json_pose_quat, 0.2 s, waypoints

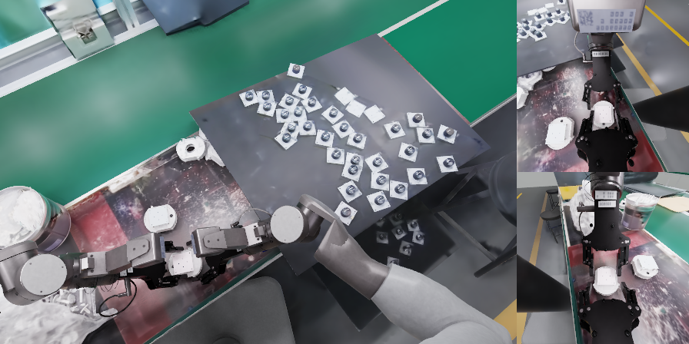R 248 -20 38, 0 82 -57, 100 0 -1, 70. L 245 10 70, -1 -68 -73, -100 1 1, 49. Camera 126 -125 785, 37 -10 -93, -23 -97 1
{"right": {"position": [0.248, -0.020, 0.038], "rotation": [0.330, -0.627, -0.626, -0.326], "gripper": 0.070}, "left": {"position": [0.245, 0.010, 0.070], "rotation": [0.262, 0.657, -0.660, 0.254], "gripper": 0.049}}

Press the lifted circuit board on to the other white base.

{"right": {"position": [0.258, -0.047, 0.072], "rotation": [0.325, -0.628, -0.627, -0.326]}, "left": {"position": [0.248, 0.024, 0.114], "rotation": [0.259, 0.656, -0.661, 0.257], "gripper": 0.070}}
